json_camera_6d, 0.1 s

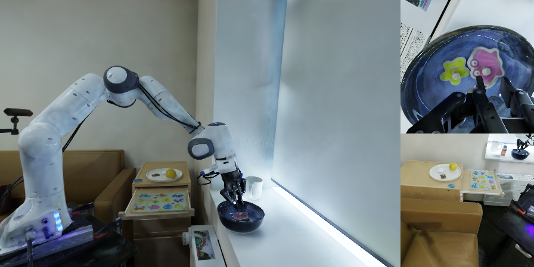R 157 289 814, 28 95 13, 78 -30 56, 27. Camera 506, 0 -99 -13
{"arm": {"position": [0.157, 0.289, 0.814], "rotation": [-0.568, 0.054, 0.821, 0.775, -0.300, 0.556], "gripper": 0.027}}

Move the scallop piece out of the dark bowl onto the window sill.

{"arm": {"position": [0.157, 0.290, 0.814], "rotation": [-0.570, 0.055, 0.820, 0.774, -0.298, 0.558], "gripper": 0.027}}
